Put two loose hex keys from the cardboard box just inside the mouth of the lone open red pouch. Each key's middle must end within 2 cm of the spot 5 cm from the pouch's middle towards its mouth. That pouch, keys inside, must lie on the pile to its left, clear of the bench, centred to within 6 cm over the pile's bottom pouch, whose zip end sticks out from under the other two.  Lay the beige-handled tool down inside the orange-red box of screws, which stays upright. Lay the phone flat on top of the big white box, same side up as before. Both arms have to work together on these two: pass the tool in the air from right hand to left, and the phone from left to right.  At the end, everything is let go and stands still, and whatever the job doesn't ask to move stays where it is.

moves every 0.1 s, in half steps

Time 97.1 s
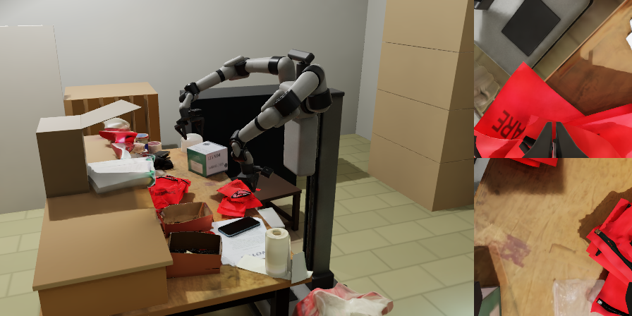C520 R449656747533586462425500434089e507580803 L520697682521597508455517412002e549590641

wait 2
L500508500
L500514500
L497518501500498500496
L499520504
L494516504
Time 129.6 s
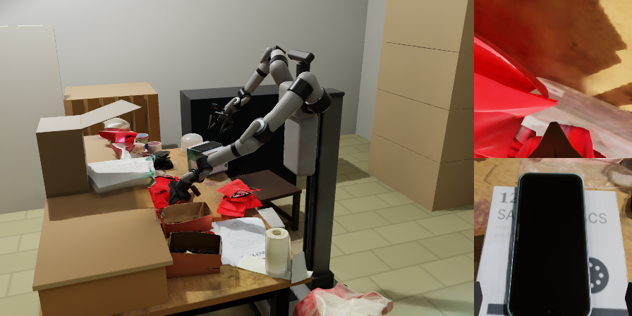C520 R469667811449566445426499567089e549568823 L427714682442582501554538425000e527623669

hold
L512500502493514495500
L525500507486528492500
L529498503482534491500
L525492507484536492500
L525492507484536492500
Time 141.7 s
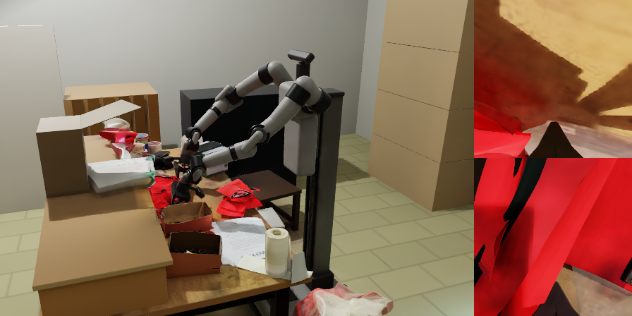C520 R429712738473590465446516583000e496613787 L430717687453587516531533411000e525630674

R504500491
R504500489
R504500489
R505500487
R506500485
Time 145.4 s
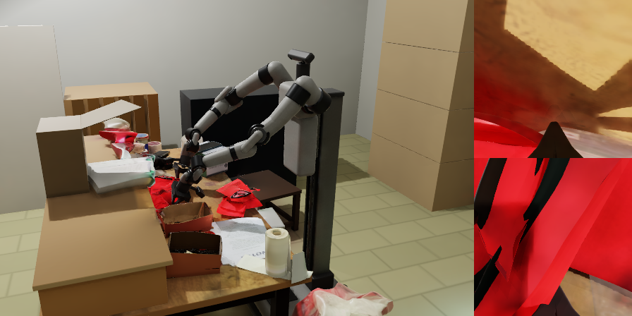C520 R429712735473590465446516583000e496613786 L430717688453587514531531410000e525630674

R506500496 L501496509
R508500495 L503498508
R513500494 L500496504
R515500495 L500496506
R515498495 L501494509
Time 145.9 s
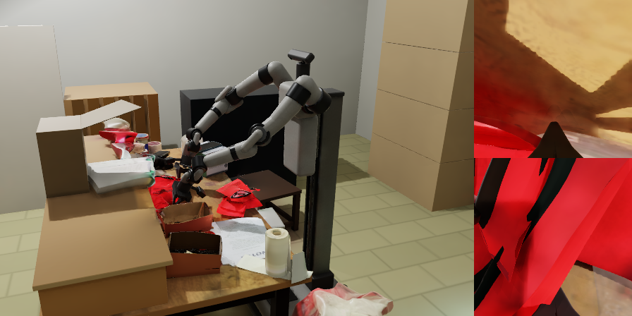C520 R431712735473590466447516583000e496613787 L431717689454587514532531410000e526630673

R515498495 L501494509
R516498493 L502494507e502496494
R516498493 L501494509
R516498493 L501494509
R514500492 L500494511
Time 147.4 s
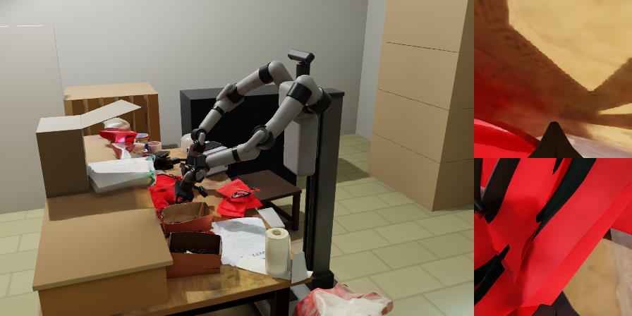C520 R437713735473590466447516583000e497611790 L434717689454588513532530410000e529631668

R502498488 L496494516
R502498490 L496494516
R502498490 L497496514
R502498490 L497494514
R503498493 L497494514
R503500493 L496494516
R503500493 L496494516
R501500492 L497494514
R500498494 L497494514
R500498494 L499494515
R503498493 L501494515
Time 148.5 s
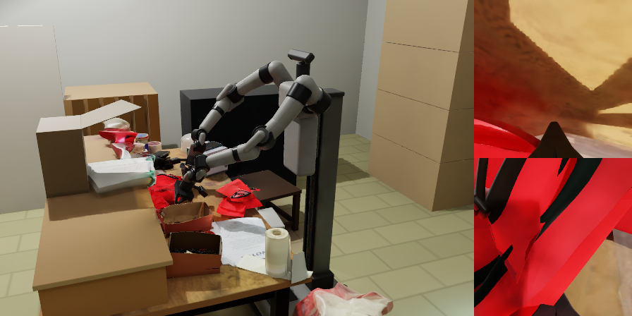C520 R437713735473590466447516583000e497611790 L433717689454588513533530410000e530631668

R505498493 L502496516
R504500495 L504496517
R506500496 L507496516
R505500493 L505496515
R505500493 L505496515
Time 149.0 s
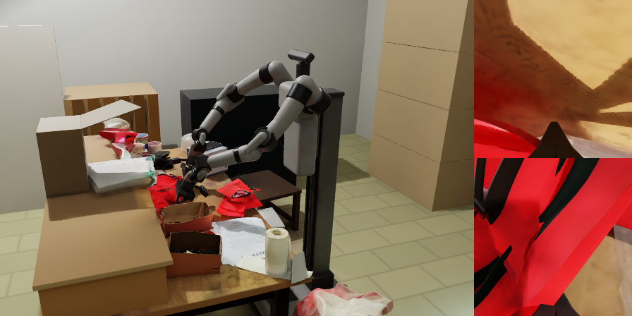C520 R438713735473590466447516583000e498610790 L435717689453588513533530410000e531632665

R504498495e497490492 L503496514
R502498494e497490490 L503498514
R500500494 L501498513
R495496492 L499496513
R497496492 L499496513
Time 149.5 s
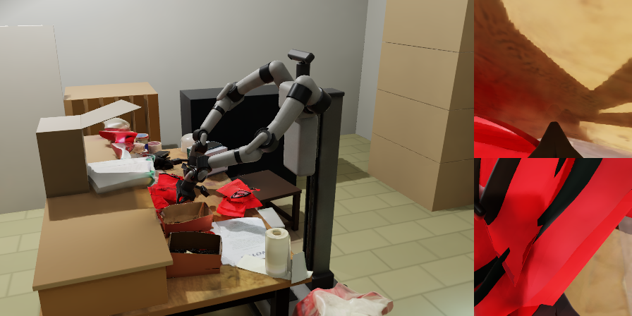C520 R440713736474590466447516583000e498609790 L435717689453588513532530410000e532632665

R497498492 L499496513
R497496492 L499496513
R497498492 L499496513
R497498492 L499496513
R497496492 L499496513
R497496492 L499496513
R497498492 L499496513
R497498492 L499496513
R496498499 L500496506
R496498505 L500496500
R493494519 L502494490
R490492532 L502492477
R491472539 L503478469
R495456541 L506464462
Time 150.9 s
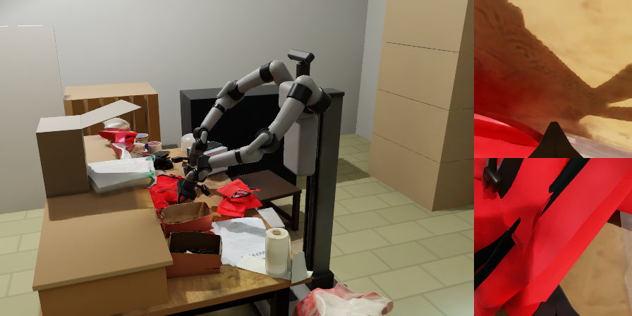C520 R440710736475589463445519582000e498606792 L436714689453587517531534411000e534632662

R493428540 L506438462
R495410536506504502500 L508422467494498500500
R496404544506502502518 L516416474494498500514
R496406554505502504518 L526416471494498500508
R499408575506504502540 L546424470494498500532
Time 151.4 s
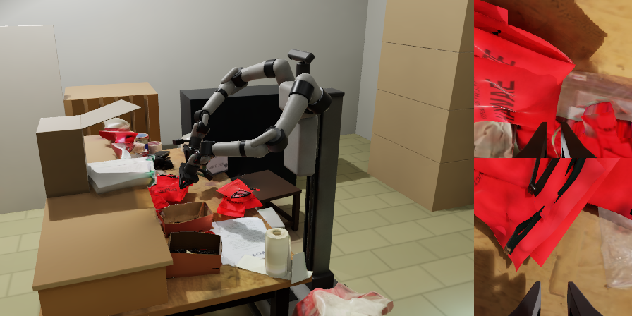C520 R442690740475589462445519581016e503593800 L440696689454587518530534411009e540627650

R503408582506504500538 L558426466494496500526
R502404584504504501540 L567428466494496500540
R505404583504504501540 L567428466494496500530e560436439
R500442560504504501530 L549446467496496500540e544442457
R495480535504504501514 L529462468494496500531
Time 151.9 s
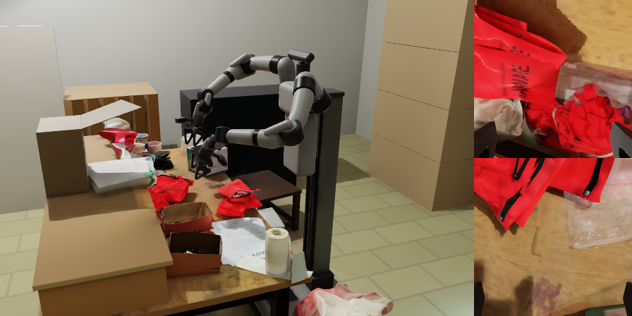C520 R443668755473589464445517582088e514577809 L456677687454587517530534411078e553615636

R498500516 L517474472496496500518
R501506515 L515480482
R499504515 L511484483
R499504515e502492494 L509486482
R499504515e502492494 L507488481496496500500
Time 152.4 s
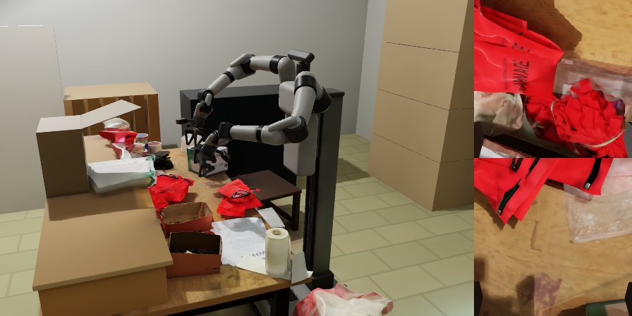C520 R444670756475590464445517582089e515577809 L459673686454587517530534411089e556612633

R493498506 L505490481496496500500
R487488499 L506492483
R496498505 L505490482
R498502506 L504490484
L502492484
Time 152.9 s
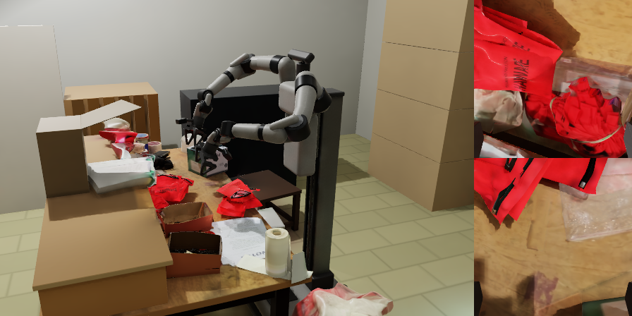C520 R444670757474590465446516583089e515577809 L461671686453587517530534411089e558610632

L500496483
L499498485
L498498484
L498498484
L498498489
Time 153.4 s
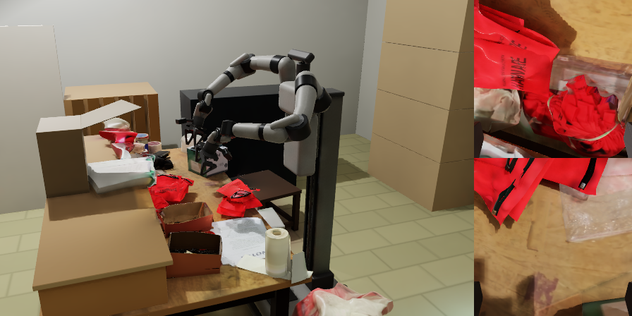C520 R444670757474590465446517583089e515577808 L461671685453587516531533411089e558610632

L499500491
L500500496
hold
hold
hold
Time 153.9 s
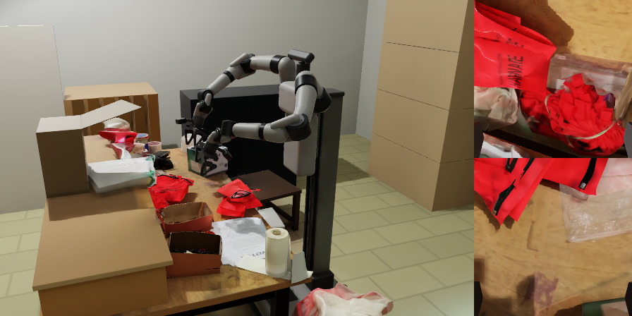C520 R444670757474590465446517583089e515577808 L461671684453587515531532411089e558609632

hold
hold
hold
hold
hold
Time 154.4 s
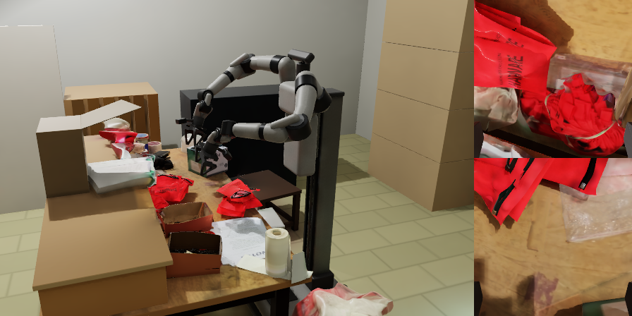C520 R444670757474590465446517583089e515577808 L461671684453587515532532411089e558609632

hold
hold
hold
hold
hold
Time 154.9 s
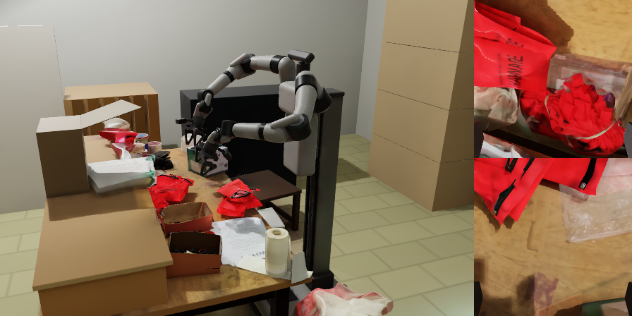C520 R444670757474590465446517583089e515577808 L461671684453587515532532411089e558609632

done
